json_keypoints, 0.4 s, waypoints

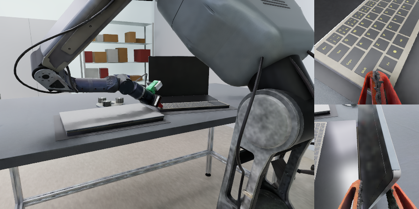R 409 -419 216, 34 80 -50, 93 -36 6, 24. L 291 -16 27, 21 -83 -52, -97 -25 -1, 0. Camera -509 451 254, 85 -48 -23, -49 -87 0
{"right": {"points": [369.0, -514.5, 276.5, 388.9, -411.1, 215.1, 429.8, -426.7, 217.7]}, "left": {"points": [265.6, 83.2, 89.7, 281.6, -18.6, 27.3, 300.9, -13.6, 27.4]}}

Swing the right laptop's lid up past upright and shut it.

{"right": {"points": [336.0, -505.1, 264.8, 344.8, -399.1, 202.3, 398.5, -418.7, 202.7]}, "left": {"points": [264.4, 88.3, 79.9, 281.5, -10.7, 13.6, 300.7, -5.4, 13.6]}}
